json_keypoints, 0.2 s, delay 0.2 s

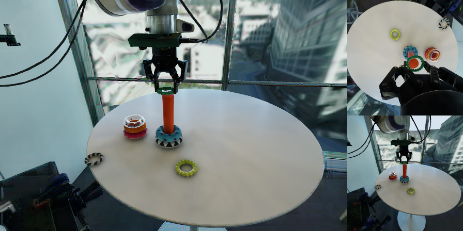R 562 31 209, -2 -1 -100, -52 85 0, 62. Camera 223 -436 420, 55 69 -47, 78 -63 -3
{"arm": {"points": [564.5, 33.1, 329.1, 583.8, -3.8, 209.3, 541.1, 66.6, 209.0]}}

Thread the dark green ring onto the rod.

{"arm": {"points": [572.9, 33.0, 327.1, 589.9, 6.9, 207.2, 555.9, 58.8, 207.1]}}
